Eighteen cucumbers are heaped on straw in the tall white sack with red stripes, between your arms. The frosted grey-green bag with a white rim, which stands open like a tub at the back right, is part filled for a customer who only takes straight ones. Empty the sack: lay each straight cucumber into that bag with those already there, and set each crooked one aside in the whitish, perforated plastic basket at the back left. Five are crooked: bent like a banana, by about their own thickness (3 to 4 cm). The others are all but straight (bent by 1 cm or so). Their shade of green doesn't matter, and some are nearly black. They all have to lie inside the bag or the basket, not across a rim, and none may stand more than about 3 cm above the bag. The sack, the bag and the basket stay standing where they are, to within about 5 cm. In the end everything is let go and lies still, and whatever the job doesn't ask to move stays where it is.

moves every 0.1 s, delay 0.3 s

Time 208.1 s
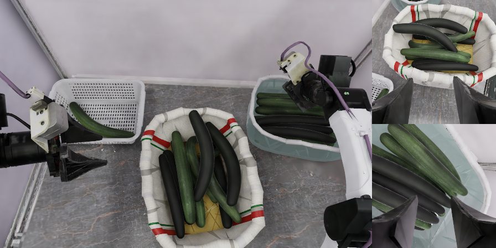C561 R593662368500569572575452546045 L461619302591531529531499405053

R501503500
R501503500
R500503500
R500503500
R500502500
R500502500
R501502500
R501502500
R501502500 L505502504495496503500
R500502500 L510505507490492506500
R497496492498496503500 L516509513486487509500
R494491483497493506500 L519512518483482510500
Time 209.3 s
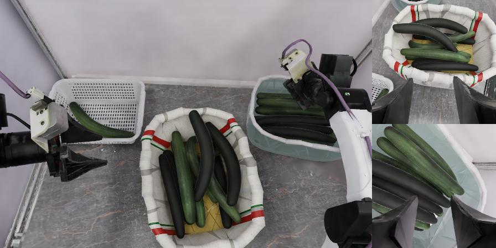C561 R593661368501568573576451544045 L461619302590531529531498405053

R488483472496489510500 L519513524483478510500
R484473463497486513500 L519515529484475509500
R486470466499488511500 L512512528488478507500
R482467463500487512500 L512513530490478506500
R479471461499487512500 L514514530491477506500
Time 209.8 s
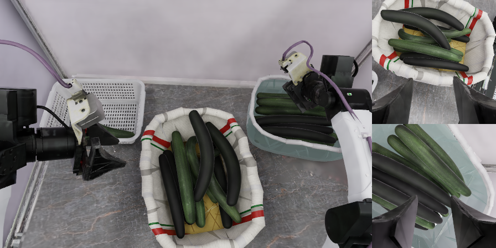C561 R591661364492571570576459551045 L472624303583547530542483411053

R478477460497486513500 L517513530492478505500
R478478457497486513500 L522515528492479505500
R477478455496485514500 L522517530493478504500
R475478453496485515500 L522517530493477504500
R479486462496487512500 L515510526497481503500
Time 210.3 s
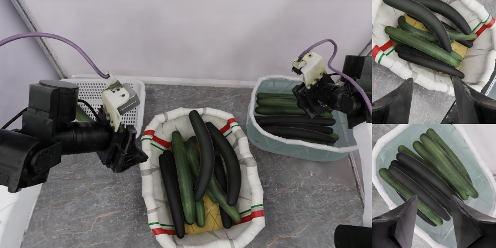C561 R585647351472566569574468560045 L481632308572560536560474424053

R479485462497488512500 L516512525497480503500
R478484460497487513500 L518512526498480502500
R476482455496486514500 L523515527498478502500
R480486462497488512500 L520512524499482502500
R479485460497488513500 L520515524499481502500
